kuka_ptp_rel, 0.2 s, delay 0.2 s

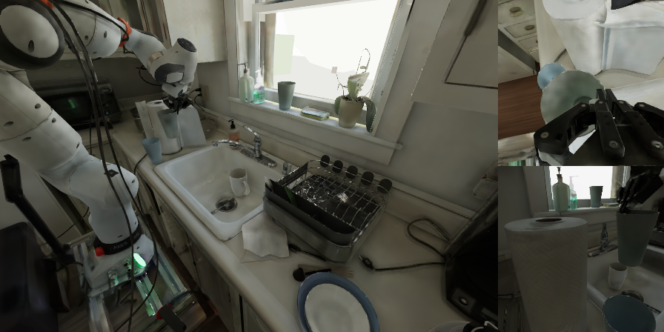R joints 24 -19 3 -134 42 125 110, 405 328 282, -1 60 -80, 97 -20 -16, 5. Camera 6 -600 576, 58 61 -54, 72 -69 -1

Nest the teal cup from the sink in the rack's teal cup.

PTP_REL {A1 1.43, A2 0.13, A3 2.51, A4 -0.06, A5 0.22, A6 1.89, A7 2.82}
GRIP(0.3)
